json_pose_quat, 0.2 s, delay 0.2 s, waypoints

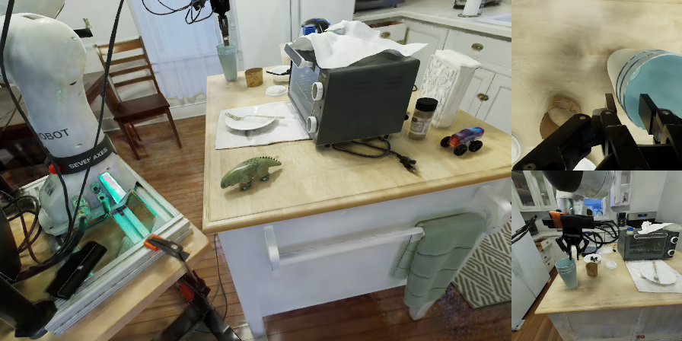R 700 294 180, 8 11 -99, 57 81 14, 28. Camera -43 -640 396, 51 59 -62, 69 -71 -11
{"arm": {"position": [0.700, 0.294, 0.180], "rotation": [0.021, 0.303, 0.951, 0.065], "gripper": 0.028}}

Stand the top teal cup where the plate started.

{"arm": {"position": [0.703, 0.297, 0.162], "rotation": [0.017, 0.305, 0.950, 0.062]}}
